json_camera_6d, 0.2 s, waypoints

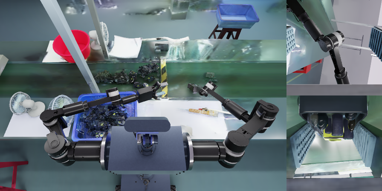R 452 -91 1469, 8 -23 97, -99 -14 4, 44. L 152 -49 1085, 91 -28 32, 8 -62 -78, 82. Camera 1266, -1 -49 -87
{"right": {"position": [0.452, -0.091, 1.469], "rotation": [-0.129, 0.964, 0.235, -0.989, -0.143, 0.044], "gripper": 0.044}, "left": {"position": [0.152, -0.049, 1.085], "rotation": [-0.417, -0.731, 0.541, 0.085, -0.624, -0.777], "gripper": 0.082}}

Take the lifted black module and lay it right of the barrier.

{"right": {"position": [0.452, -0.091, 1.469], "rotation": [-0.129, 0.964, 0.235, -0.989, -0.143, 0.044], "gripper": 0.070}, "left": {"position": [0.152, -0.049, 1.085], "rotation": [-0.417, -0.730, 0.541, 0.085, -0.624, -0.777], "gripper": 0.084}}
